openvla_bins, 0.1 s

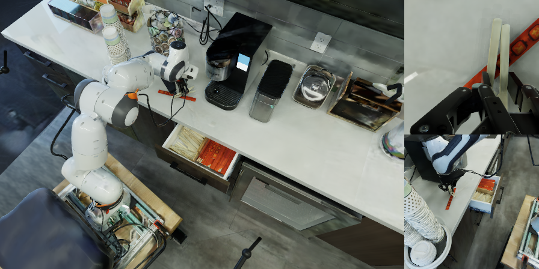R -110 -231 1432, -1 48 88, -47 -78 42, 26. Camera 1198, 1 -46 -89

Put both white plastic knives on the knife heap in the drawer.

129 138 122 128 130 132 0
